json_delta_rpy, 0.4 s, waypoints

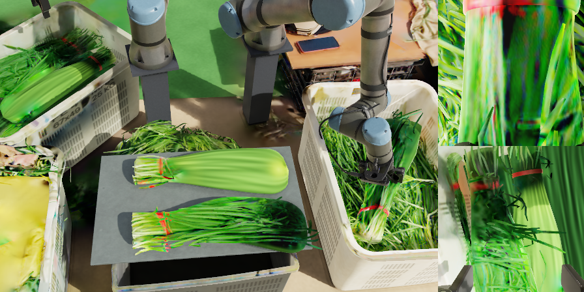R -254 -554 487, 0 1 -100, 92 39 0, 87. L 574 452 213, 4 34 -94, -64 -71 -29, 68. Camera 1280 -354 1481, -61 19 -77, 27 96 3

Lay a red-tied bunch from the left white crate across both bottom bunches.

{"right": {"position": {"x": -0.2, "y": 0.0, "z": 1.0}, "rotation": {"roll": 0.2, "pitch": -0.1, "yaw": 0.4}, "grip": 1.00}, "left": {"position": {"x": 1.4, "y": -2.5, "z": 14.0}, "rotation": {"roll": 0.1, "pitch": -0.2, "yaw": 0.0}, "grip": 0.31}}
